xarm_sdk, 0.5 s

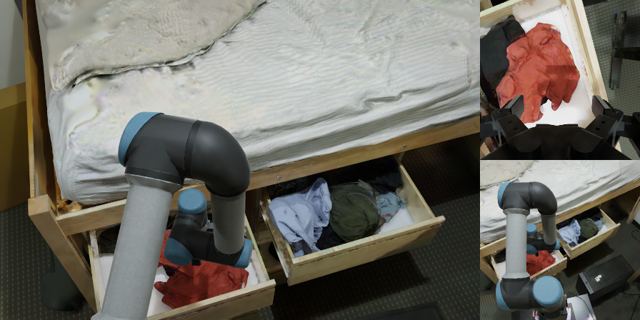R 481 29 -263, 0 0 -100, -100 2 0, 85. Camera -202 -103 1106, 60 0 -80, 0 -100 0
arm.set_servo_cartesian([480.6, 28.6, -263.0, -179.9, 0.1, -91.3])
arm.set_gripper_position(849)

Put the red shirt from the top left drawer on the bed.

arm.set_servo_cartesian([514.9, 37.0, -401.9, -180.3, 0.1, -103.2])
